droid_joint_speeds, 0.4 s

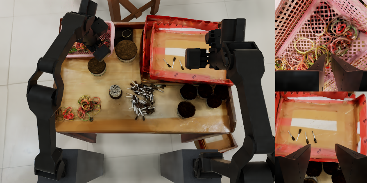R joints 1 85 82 -59 0 0, 358 -263 207, 47 1 -88, 2 -100 0, 39. L joints -13 132 113 -57 -1 35, 493 156 49, 24 -5 -97, -73 -67 -15, 9. Camera 28 -15 882, 30 -1 -95, 0 -100 2

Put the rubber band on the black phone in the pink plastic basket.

[0.00, 0.00, 0.00, 0.00, 0.00, 0.00, 0.54, -0.07, -0.01, 0.38, -0.25, 0.09, -0.23, 0.81]
